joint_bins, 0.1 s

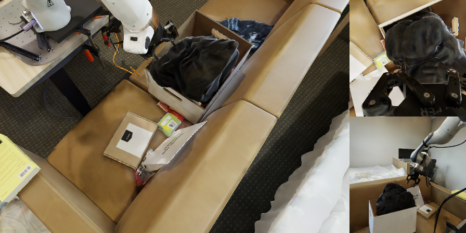R joints -24 19 24 -125 28 142 3, 570 62 441, 6 41 -91, 42 82 40, 69. Camera 920 -367 1029, -26 37 -89, 81 58 0

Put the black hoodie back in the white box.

128 128 128 128 128 128 128 201
